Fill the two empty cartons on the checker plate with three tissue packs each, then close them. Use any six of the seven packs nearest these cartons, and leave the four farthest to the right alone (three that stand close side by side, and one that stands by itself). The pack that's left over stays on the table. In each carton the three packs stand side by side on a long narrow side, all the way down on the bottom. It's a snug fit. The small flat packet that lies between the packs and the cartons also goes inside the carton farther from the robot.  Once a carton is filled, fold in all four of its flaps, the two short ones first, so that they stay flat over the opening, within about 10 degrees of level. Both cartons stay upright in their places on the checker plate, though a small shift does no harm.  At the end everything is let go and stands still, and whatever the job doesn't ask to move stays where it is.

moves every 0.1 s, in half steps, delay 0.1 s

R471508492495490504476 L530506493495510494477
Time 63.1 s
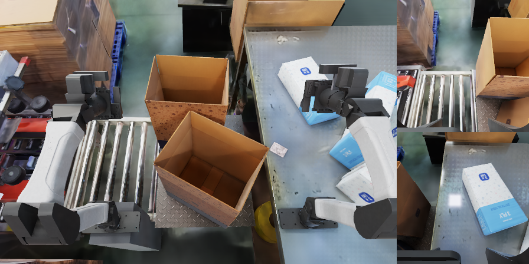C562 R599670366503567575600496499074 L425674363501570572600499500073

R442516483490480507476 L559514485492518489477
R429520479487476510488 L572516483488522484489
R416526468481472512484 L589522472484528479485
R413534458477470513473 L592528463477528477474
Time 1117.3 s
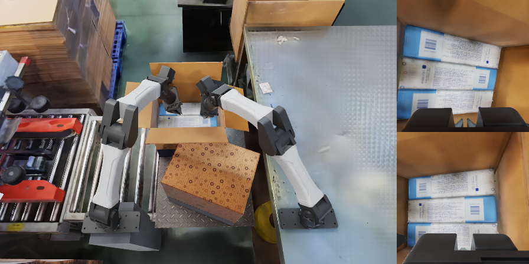C562 R506732393482589541598521497000 L480728397528592528593467516009

R479504473486498505500 L440374570553508523491
R474506472486498505500 L423372564551510531492
R479506473487498502500 L434378562548508524500
R484506472487498502500 L440378566549506521500
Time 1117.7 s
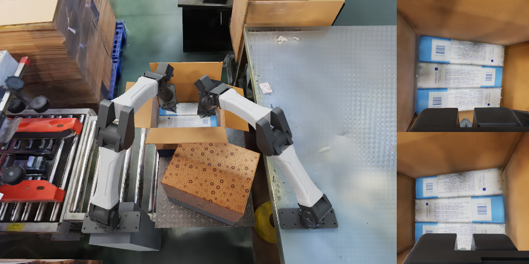C562 R503732393478589539597524498000 L475723396521593530596475509000

R483506470487498502500 L431382568549508521500
R484508472487500502500 L420384566547508522500
R486508475488500501500 L429392569545504516500
R487508472488500501500 L432390569545504516500
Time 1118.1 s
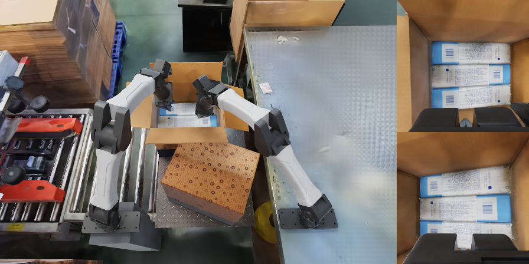C562 R500732392476589538596527498000 L469719395515594532599484502000

R488508471487498500500 L439392569544504515500
R491506474490498500500 L450396566544504512500
R492504476490500500500 L451394567544502509500
R493506475489500498500 L452392572546500508500
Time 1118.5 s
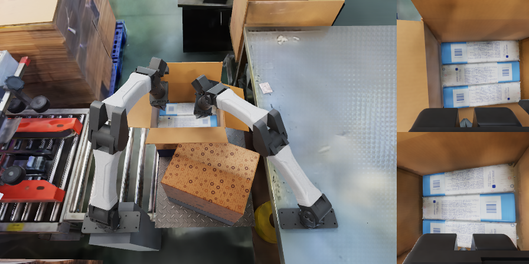C562 R498732392474589536596529498000 L464717395511594532599489498000

R495506476489500498500 L450394570546498508500
R495506476490500497500 L450400570543498507500
R497508472490500497500 L452402569543498507500
R498508474490500497500 L454402568543496507500
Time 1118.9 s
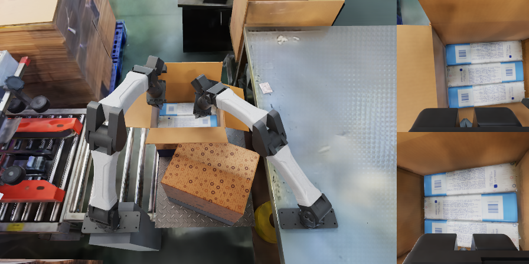C562 R498732392473589536595530497000 L461715395508594533600492497000

R496508475490498497500 L454400568543496507500
R496508475490498497500 L459400569544496505500
R497508477490500497500 L464402568544498505500
R499508478492500499500 L469406569542498503500
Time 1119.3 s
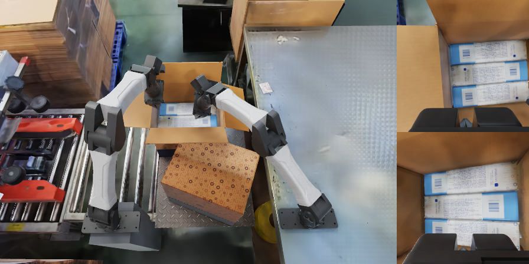C562 R497732391473590534595530497000 L458715395507594533600494497000

R501504484 L471406567542496503500
R501502492 L472406569542496503500
R505502496 L473406571544496502500
R506502498 L478410567543496500500
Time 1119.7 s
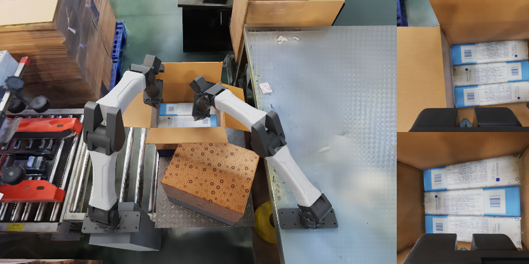C562 R496733389473591532595530497000 L457713395505594534600496497000

R506502498 L487424562539498498500
R504500499 L501448554530500497500
R501496502 L510478543520502497500
R499488506 L513496530512502496500
